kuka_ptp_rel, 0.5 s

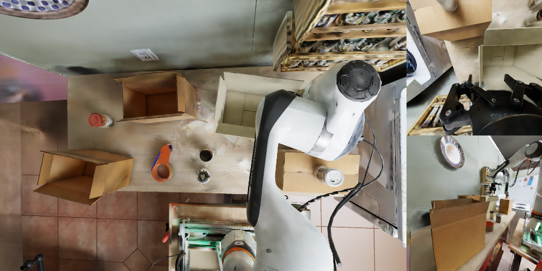R joints -3 3 -17 -112 2 117 -12, 549 -191 287, 3 0 -100, 17 99 1, 88. Camera 449 -2 1062, 1 14 -99, 0 -99 -14

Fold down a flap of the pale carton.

PTP_REL {A1 1.42, A2 2.11, A3 2.77, A4 -4.55, A5 0.26, A6 5.04, A7 3.46}
GRIP(87.6)
